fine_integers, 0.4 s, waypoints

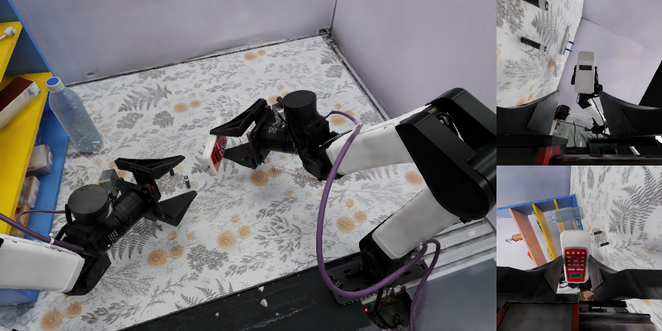R 319 -84 133, 67 67 -32, -29 -16 -94, 55. L 259 13 128, 63 -76 -18, 36 8 93, 83. Camera -137 3 702, 55 -17 -82, -31 -95 0
31926,-8442,13316,-17430,8177,-4670,5482,25944,1281,12786,15350,8614,2617,8314

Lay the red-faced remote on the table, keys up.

33201,-7691,11316,-20940,5204,-4870,3957,25780,1166,13252,15274,8375,2573,8380
